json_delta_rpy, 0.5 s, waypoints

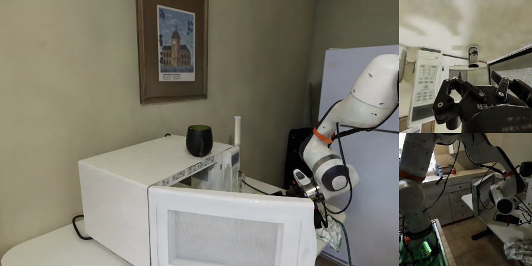R 619 -14 119, 69 55 -48, -62 78 0, 88. Camera 240 738 602, 65 -72 -22, -74 -67 1

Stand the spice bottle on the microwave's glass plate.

{"arm": {"position": {"x": 62.5, "y": 52.5, "z": -65.3}, "rotation": {"roll": 0.0, "pitch": 0.2, "yaw": 0.1}}}
